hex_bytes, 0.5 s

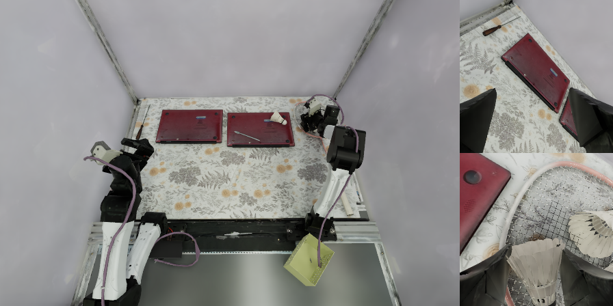R 384 943 740, -31 50 81, 86 -20 46, 52. L -337 668 406, -37 22 90, 66 -61 43, 87. Camera 982, -2 86 50, 100 2 0

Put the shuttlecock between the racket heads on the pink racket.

7EB80B8017FF7EA815379800800800800800800000
